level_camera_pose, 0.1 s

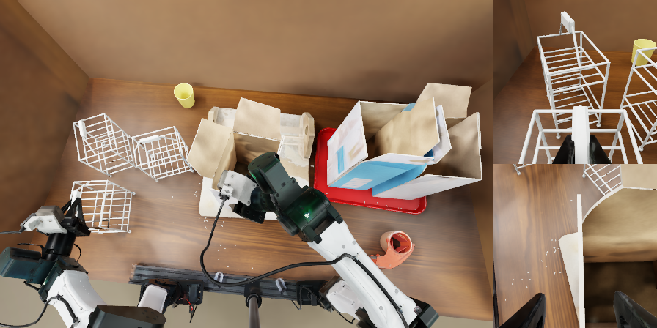R -28 621 118, -61 77 17, 30 2 95, 45. L -480 682 116, -4 24 97, 100 -1 4, 10. Camera 924, 0 95 32, 100 0 0
R493655279439577517530502595045 L380671279496524597600499504010

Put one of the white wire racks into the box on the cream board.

R497642279436572528537498593046 L383660279497523597600499503000
